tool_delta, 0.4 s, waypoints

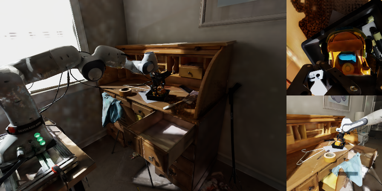R 112 425 1106, 23 96 19, -79 29 -54, 69. Camera 666, -3 38 93, 100 7 0

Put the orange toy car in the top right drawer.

R518485401500499501460
